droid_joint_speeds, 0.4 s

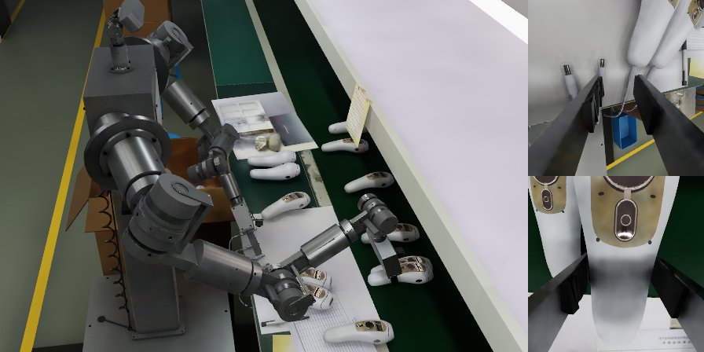R joints 144 -75 -97 -61 5 97 10, 670 -313 82, 34 1 -94, 3 -100 0, 51. L joints 47 98 -2 -84 -17 76 -110, 291 -128 68, 32 -50 -80, -8 -86 51, 28. Camera 103 -1553 1337, 12 82 -56, 99 -14 0

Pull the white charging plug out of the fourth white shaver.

[0.09, 0.02, 0.00, 0.54, 0.01, -0.45, -0.07, 0.90, -0.15, -0.11, -0.06, -0.20, -0.30, -0.10, 0.38, 0.71]
